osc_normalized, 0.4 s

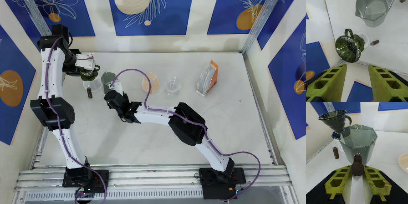R 385 196 126, 81 39 -44, 38 -92 -12, 19. L 457 347 245, 37 0 -93, -93 3 -37, 45. Camera -170 3 967, 51 -1 -86, -2 -100 -1

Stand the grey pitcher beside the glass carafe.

[0.225, 0.023, -0.045, -0.007, -0.006, -0.175, 1.00, 0.001, 0.000, -0.002, 0.000, 0.000, 0.000, 0.00]
